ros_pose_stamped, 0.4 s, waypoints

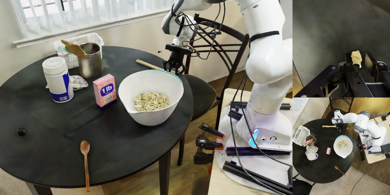R 419 -306 26, 4 59 -80, 100 3 8, 28. Camera 185 801 839, 25 -72 -64, -95 -32 0
pose: {position: {x: 0.4190, y: -0.3056, z: 0.0256}, orientation: {x: -0.652, y: -0.690, z: -0.244, w: 0.198}}
gripper: {position: 0.0280}

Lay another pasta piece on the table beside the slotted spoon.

pose: {position: {x: 0.4195, y: -0.2527, z: 0.1669}, orientation: {x: -0.645, y: -0.738, z: -0.142, w: 0.138}}
gripper: {position: 0.0287}
